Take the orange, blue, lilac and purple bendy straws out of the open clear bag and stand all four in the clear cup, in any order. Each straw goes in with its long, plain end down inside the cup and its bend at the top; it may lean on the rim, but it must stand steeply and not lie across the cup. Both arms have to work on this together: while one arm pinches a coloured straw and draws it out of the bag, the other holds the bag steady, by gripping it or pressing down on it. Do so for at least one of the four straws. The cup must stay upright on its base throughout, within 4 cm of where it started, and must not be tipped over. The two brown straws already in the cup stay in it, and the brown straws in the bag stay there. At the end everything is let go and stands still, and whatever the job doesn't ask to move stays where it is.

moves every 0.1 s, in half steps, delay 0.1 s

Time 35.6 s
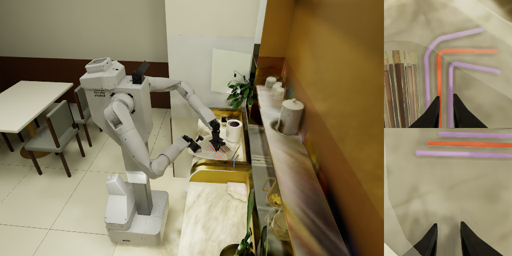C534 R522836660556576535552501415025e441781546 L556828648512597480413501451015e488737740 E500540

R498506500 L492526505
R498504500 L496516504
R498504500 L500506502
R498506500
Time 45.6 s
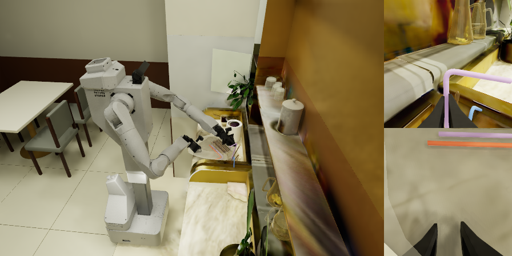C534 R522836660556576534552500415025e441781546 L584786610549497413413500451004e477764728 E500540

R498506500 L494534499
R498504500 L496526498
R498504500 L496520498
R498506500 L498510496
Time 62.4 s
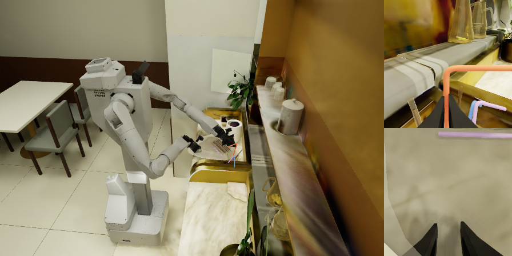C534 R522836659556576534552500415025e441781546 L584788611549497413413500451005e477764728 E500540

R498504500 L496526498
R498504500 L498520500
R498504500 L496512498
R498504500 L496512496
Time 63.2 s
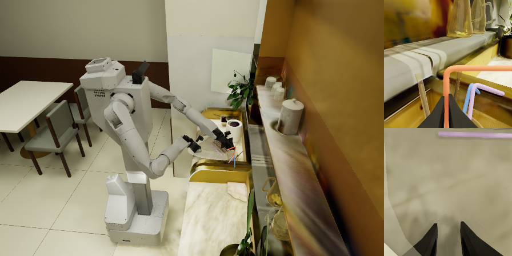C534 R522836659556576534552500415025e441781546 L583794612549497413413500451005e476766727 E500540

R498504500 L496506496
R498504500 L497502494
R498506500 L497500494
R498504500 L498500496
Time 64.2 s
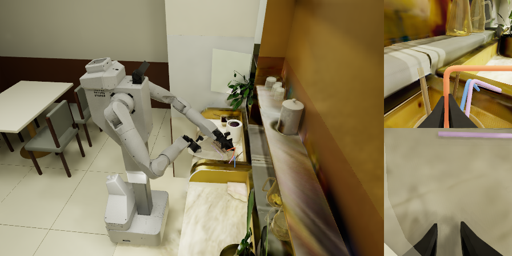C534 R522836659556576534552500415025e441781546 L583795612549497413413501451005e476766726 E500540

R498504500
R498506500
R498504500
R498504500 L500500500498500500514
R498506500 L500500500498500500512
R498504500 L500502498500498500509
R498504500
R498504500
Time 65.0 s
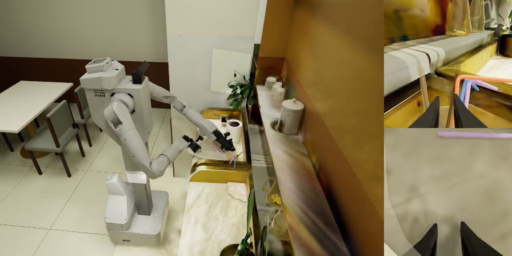C534 R522836659556576534552500415025e441781546 L583795612549496413413501451015e475767726 E500540

R498506500
R498504500
R498504500
R498506500
R498504500
R498504500
R498506500
R498504500
R498504500
R498504500
R498504500 L487494526511500507500
R498504500 L471488551522500514500
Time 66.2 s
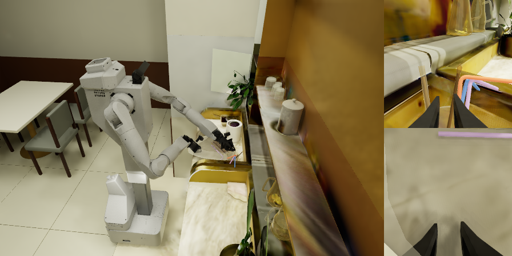C534 R522836659556576534552500415025e441781546 L581795611549499413413499451015e475765729 E500540

R498504500 L476486555519502510500
R498504500 L492492569523498510500
R498504500 L485496566530498515500
R498506500 L472494555532502517500
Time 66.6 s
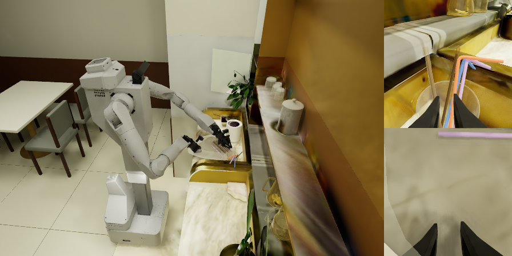C534 R522836659556576534552500415025e441781546 L575796622547521414413499451015e473760742 E500540

R498506500 L478498557532500517500
R498504500 L482504552532500517500e494468541
R498504500 L483506550532500517500e498470532
R498506500 L485512544532500517500
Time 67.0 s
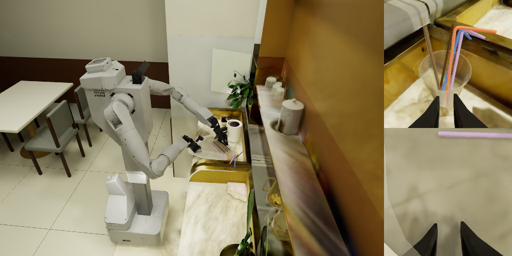C534 R522836659556576534552500415025e441781546 L570799633542549424412499452015e473751751 E500540

R498504500 L484512538534500516500
R498504500 L490508535534500516500
R498506500 L489506531532500517500
R498506500 L491512531532500517500
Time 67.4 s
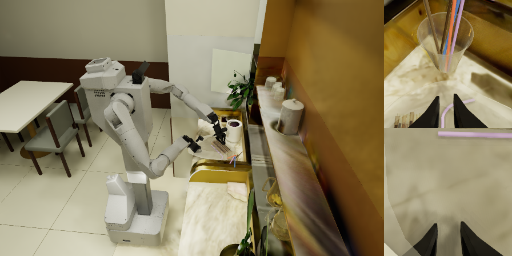C534 R522836659556576534552500415025e441781546 L566803640534572439413499451015e476746752 E500540

R498504500 L489518529532500517500
R498504500 L489526525532500517500
R498506500 L490528521532502517500
R498504500 L493536513532502519500
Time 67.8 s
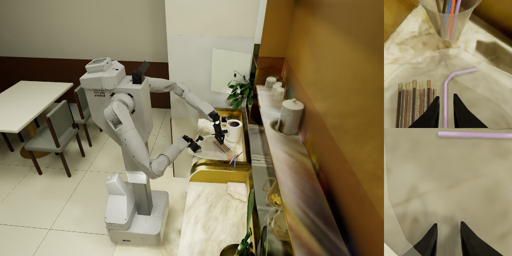C534 R522836659556576534552500415025e441781546 L563810647524586456413500452015e480742750 E500540

R498504500 L497540510532500517500
R498504500 L504546498530500515500e546472445
R498504500 L503548490524500513500e550462440
R498504500 L511526487517500508500
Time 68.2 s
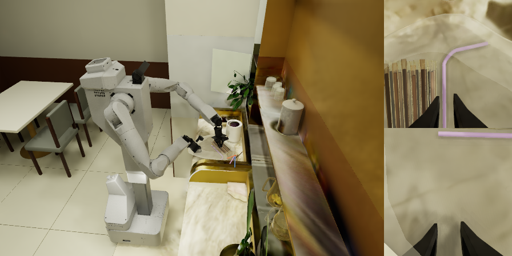C534 R522836659556576534552500415025e441781546 L560823649511597477412499452015e486739742 E500540

R498506500 L519510486506500501500
R498504500 L515510490
R498504500 L504524500502498502500
R498504500 L496530504
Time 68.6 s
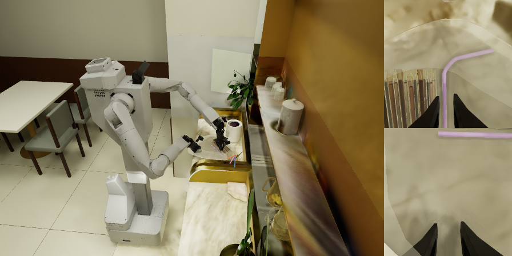C534 R522836659556576534552500415025e441781546 L564825647512597480413501451015e490736735 E500540

R498506500 L494526503
R498506500 L495520494
R498504500 L498516496
R498504500 L498516498
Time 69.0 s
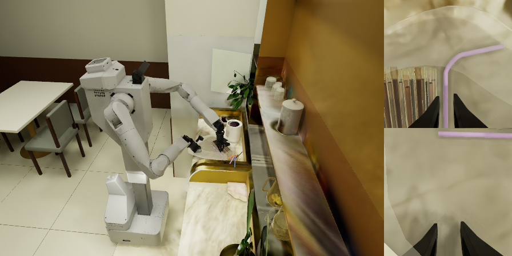C534 R522836659556576534552500415025e441781546 L564828647511597480413500451015e490738734 E500540

R498506500 L498518502
R498504500 L498516500
R498504500 L498508498e494514499
R498504500 L498504498e494512501
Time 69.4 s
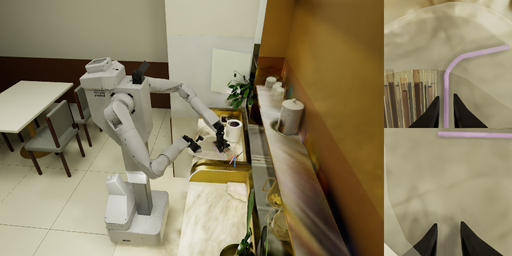C534 R522836659556576534552500415025e441781546 L564830647512597481413501451015e490739733 E500540

R498504500 L494506501
R498504500 L494506503
R498504500 L496504502
R498504500
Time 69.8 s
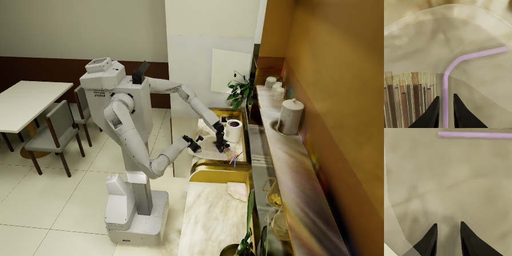C534 R522836659556576534552500415025e441781546 L564831647512597480413501451015e489740733 E500540

R498504500
R498506500
R498504500
R498504500
R498506500
R498504500
R498504500
R498504500 L500504498
R498504500 L500506498
R498504500 L500512500
R498504500 L500514498
R498504500 L500512496
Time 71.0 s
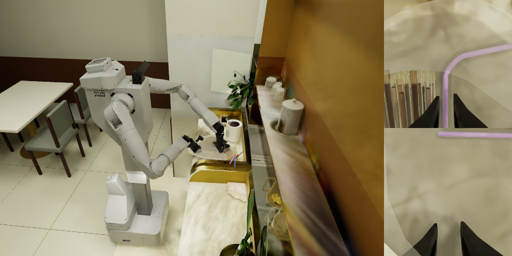C534 R522836659556576534552500415025e441781546 L564832648511597481413500451015e489741733 E500540

R498504500 L500512496
R498506500 L502512498
R498504500 L502512500
R498504500 L500512498
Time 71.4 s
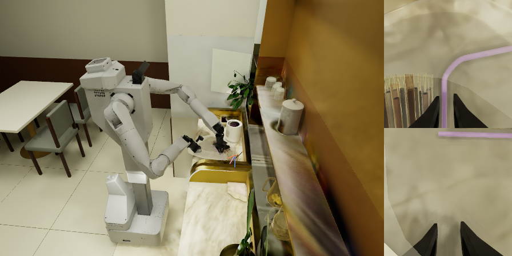C534 R522836659556576534552500415025e441781546 L563835647511597480413500450015e489742732 E500540

R498506500 L500510498
R498504500 L502506498
R498504500
R498504500
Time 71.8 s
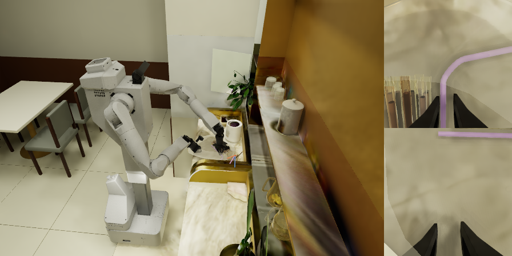C534 R522836659556576534552500415025e441781546 L563836647511597480413500450015e489743732 E500540

R498504500
R498504500
R500504498
R498504500
R498504500
R498504500
R498504500
R498504500
R498504500
R498504500
R498504500
R498504500 L500500500500500500485
R498504500 L500500500500500500485
R498504500 L500500500
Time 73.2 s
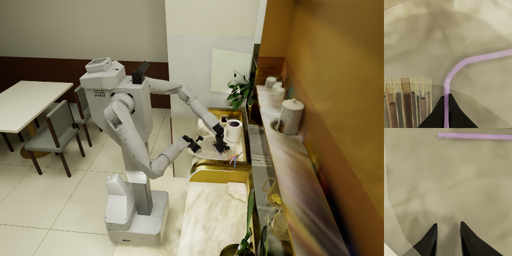C534 R522836659556576534552500415025e441781546 L563836647511597480413500451005e489743732 E500540

R498506500
R498504500
R498504500
R498504500
R498504500
R498504500
R498504500
R498504500
R498506500
R498504500
R498504500
R498504500
R498504500 L500490502498500498496
R498504500 L500480502
R498504500 L503462508494500497496
R498504500 L510448517491498495496
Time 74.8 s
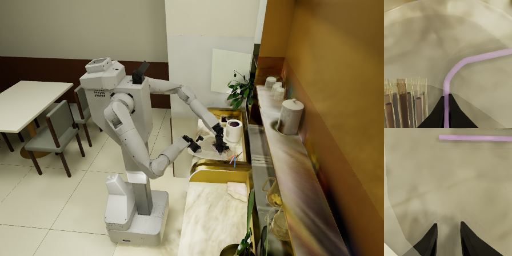C534 R522836659556576534552500415025e441781546 L562834646511597478412499452005e488742734 E500540

R498504500 L521428530485498490496
R498504500 L528418535478498486496
R498504500 L519414524474498485496
R498504500 L507418507472498483496
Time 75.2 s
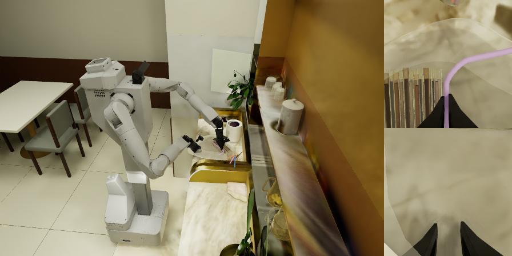C534 R522836659556576534552500415025e441781546 L566818649520591465413500452005e485738744 E500540

R498506500 L497424490470498483496
R498504500 L492428485470500485496
R498504500 L486436483470500487496
R498504500 L488436483472500485496
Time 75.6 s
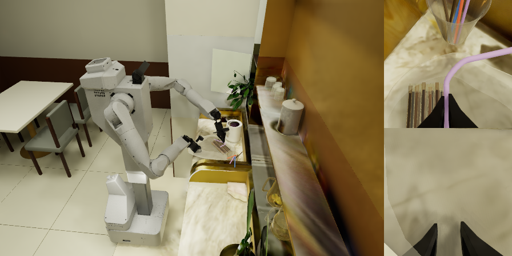C534 R522836659556576534552500415025e441781546 L566799644532576443412501452005e479736755 E500540

R498504500 L492438485472500485496
R498506500 L494438485472498485496
R498504500 L495466492483498494496
R498504500 L492496501
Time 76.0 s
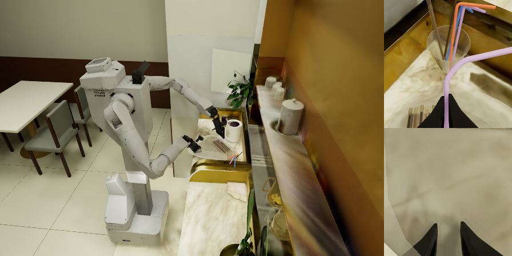C534 R522836659556576534552500415025e441781546 L566788641538563432412501452005e476737759 E500540

R498504500 L499508506
R498504500 L498506504
R498504500 L498504502
R498504500 L498504502
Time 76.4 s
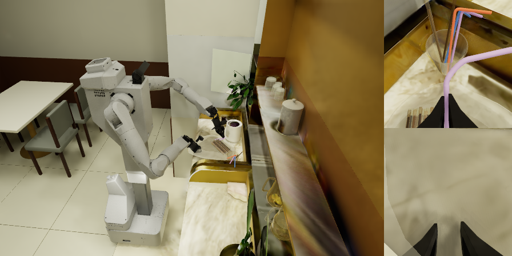C534 R522836659556576534552500415025e441781546 L565788641538563433413500452005e475737759 E500540

R498506500
R498504500
R498504500
R498506500
R498504500
R498504500
R498504500
R498504500 L512474481493500495496
R498506500 L524448459485500490496
R498504500 L534434444478500486496
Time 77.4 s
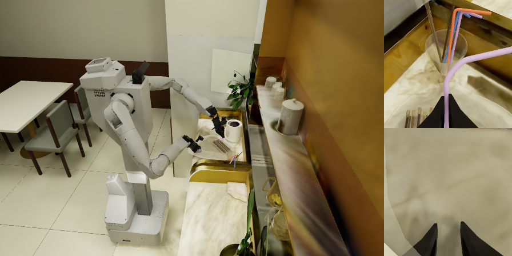C534 R522836659556576534552500415025e441781546 L567785639539560430413500451005e476737758 E500540

R498504500 L535434432476502485496
R498504500 L536442428472502483496
R500504500 L538450427468502483496
R498504500 L535468430468500483496e512548446
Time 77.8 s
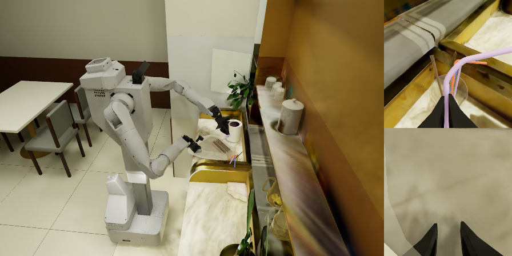C534 R522836659556576534552500415025e441781546 L577770624546536419413501451005e480742750 E500540

R498506500 L533478432470500483496e510552443
R498504500 L513498454481502492496
R498504500 L513508454481502492496
R498504500 L528496447472502483496
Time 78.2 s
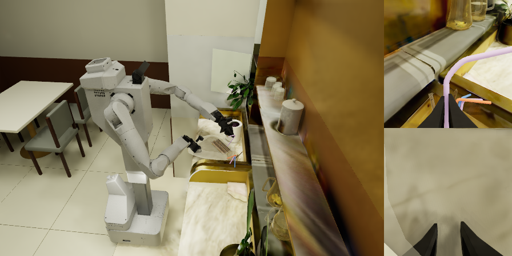C534 R522836659556576534552500415025e441781546 L579768615546520414412500453005e481749741 E500540

R498504500 L532524458470498483496
R498504500 L508556461472502487496
R498504500 L492582483485502492496
R498504500 L492590501494500497496
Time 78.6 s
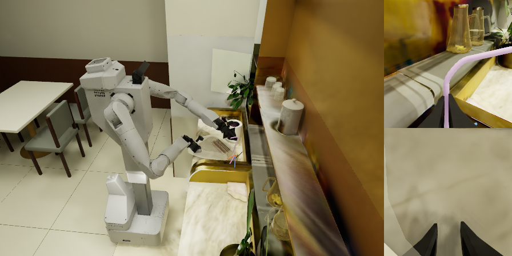C534 R522836659556576534552500415025e441781546 L584775608548498412412501452004e480757732 E500540

R498504500 L495556509e480536484
R498504500 L501544510e482532486
R498504500 L501544506
R498504500 L496544502
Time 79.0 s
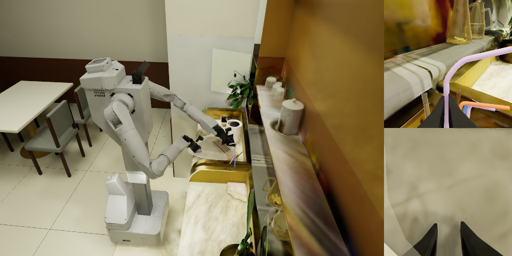C534 R522836659556576534552500415025e441781546 L584786611549497413413501451004e477764729 E500540

R498506500 L494536499
R498504500 L494532501
R498504500 L498524502
R498504500 L498518502
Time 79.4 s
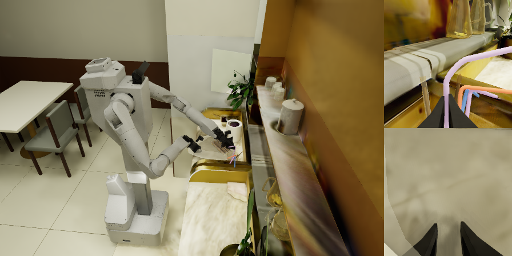C534 R522836659556576534552500415025e441781546 L583792612549497413413500451004e476765727 E500540

R498504500 L498510500
R498504500 L498510498
R498504500 L498512500
R498504500 L496514500
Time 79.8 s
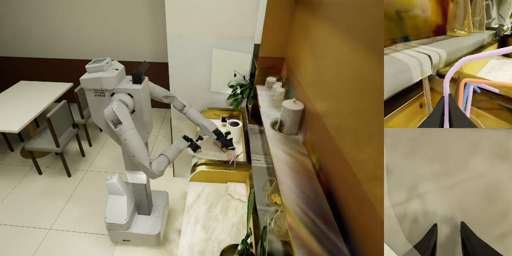C534 R522836659556576534552500415025e441781546 L583794612549497413413500451004e476766726 E500540

R498504500 L496516500
R498504500 L498512500
R498506500 L498504498
R498504500
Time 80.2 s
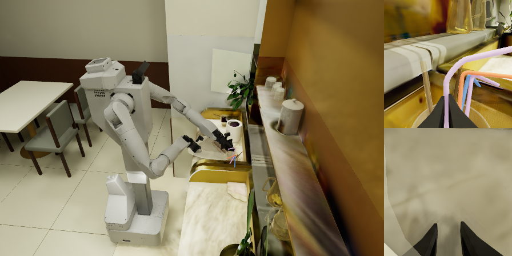C534 R522836659556576534552500415025e441781546 L583797613549497413413500451004e475767726 E500540

R498504500
R498504500
R498504500
R498504500
R498504500
R498504500
R498504500
R498504500
R498504500
R498504500
R498504500
R498506500 L502500500498500500531
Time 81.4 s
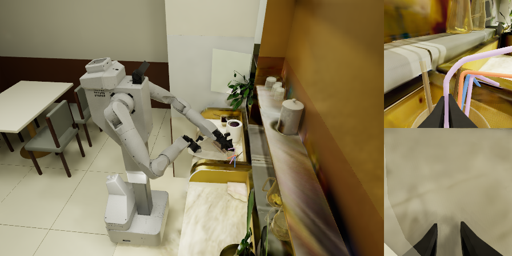C534 R522836659556576534552500415025e441781546 L583797612549497413413501451004e475767726 E500540

R498504500 L500500500498500500531
R498504500 L498502498500500500523
R498504500 L500502502500500500505
R498506500
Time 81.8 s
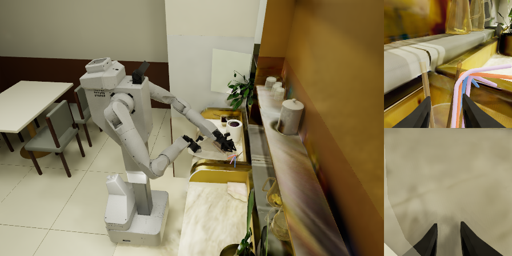C534 R522836659556576534552500415025e441781546 L583797612548497412412501452034e475767726 E500540

R498504500
R498504500
R498504500
R498504500
R498504500 L492500515504500502500
R498504500 L485498526509500505500
R502502502 L481492542511500507500
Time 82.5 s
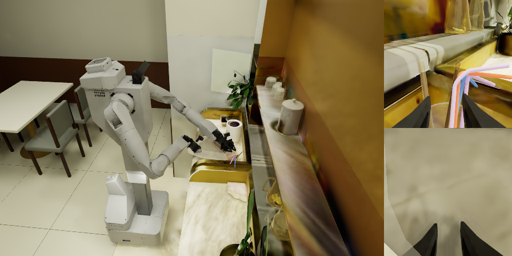C534 R522836659556576534552500415025e441781546 L580796612547499412412500453034e474766729 E500540

R506500503 L482490554513498509500
R510496503 L480482559521498510500
R515494504 L476474559526498513500
R512476503 L479454551528500513500
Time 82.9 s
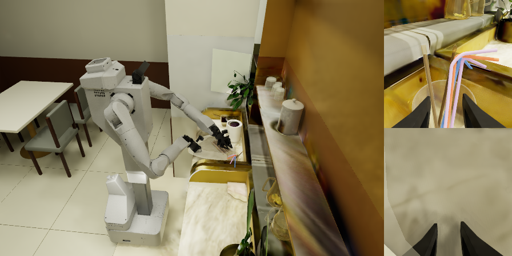C534 R522836659555576534552500415025e441781546 L574798622547517413412499452034e472761742 E500540

R510460503 L487438548530500513500
R506434497 L492428539530500513500
R506410497506498495500 L493426531528500513500e508452535
R505402491507498493500 L498428520523500512500e512462519
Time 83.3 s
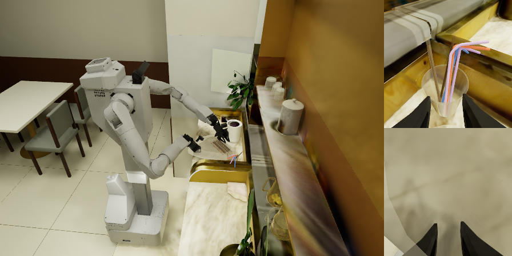C534 R520832657552580532553500415025e441780544 L572786631544540420412499452034e473751752 E500540

R507404487507500491500 L499432512521500510500
R507428491505500493500 L494468501515500506500
R506448501506500495500 L502478498
R511456509506500495500e521478490 L502492498
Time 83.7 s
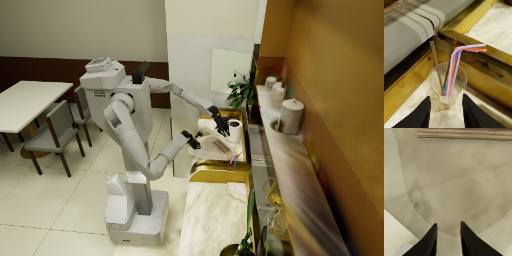C534 R519822653552579532553499415025e442777539 L571776632542549424412500452034e475745754 E500540

R511456511505500493500e523476489 L500504500
R517448506505500491500
R517452508507502491500
R511464511507500493500
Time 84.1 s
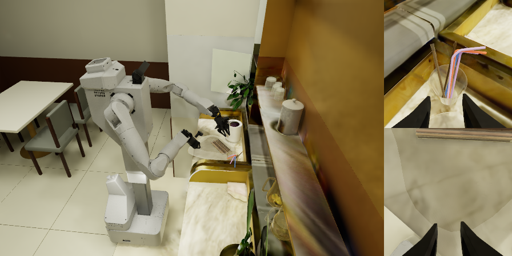C534 R519819652552579531553498415025e443774537 L571777632542549424412500452034e475745754 E500540

R511468513508500495500e512490499
R513468513506500495500
R514470515505500493500
R514468515507500493500
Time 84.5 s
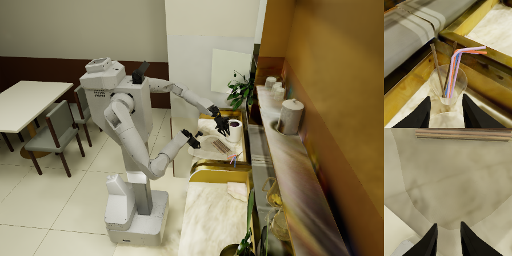C534 R519818652552579532553499415025e444774537 L571777632542549424412500452034e475745754 E500540

R507478511506500495500
R505486508
R503492506
R502494504
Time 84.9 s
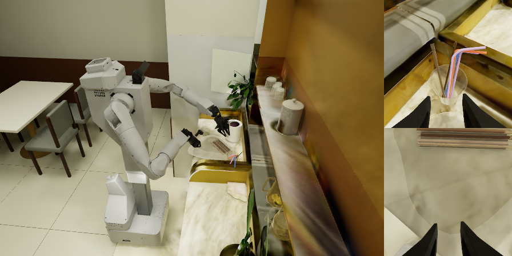C534 R520817653553578533553500415025e444773537 L571777632542549424412500452034e475745754 E500540

R500496504
R502498500
hold
hold
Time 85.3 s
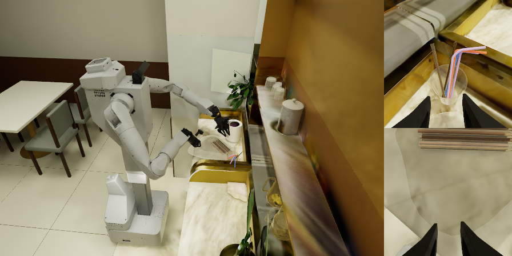C534 R520816653554577533553500415025e444773537 L571777632542549424412500452034e475745754 E500540

hold
hold
hold
hold
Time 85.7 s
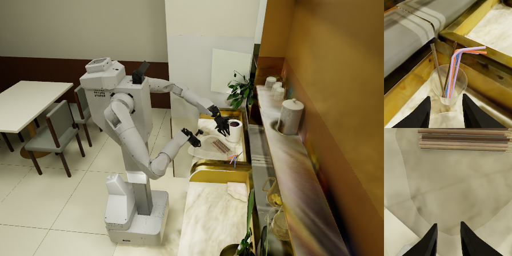C534 R520816653554577534553500415025e444773537 L571777632542549424412500452034e475745754 E500540

hold
hold
hold
hold
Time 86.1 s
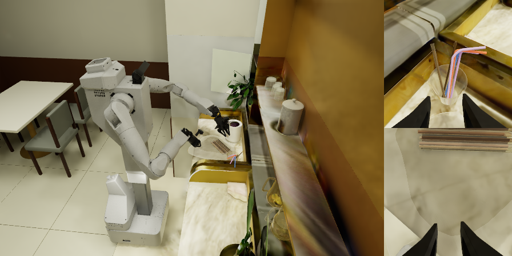C534 R520816653554577534553500415025e445773537 L571777632542549424412500452034e475745754 E500540

hold
hold
hold
hold
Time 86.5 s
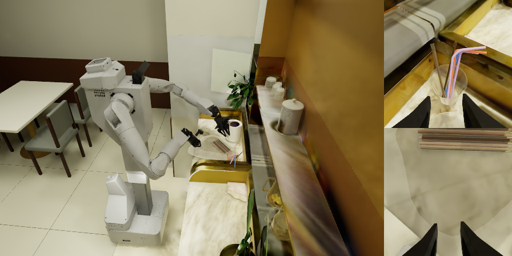C534 R520816653554577534553500415025e445773537 L571777632542549424412500452034e475745754 E500540

done
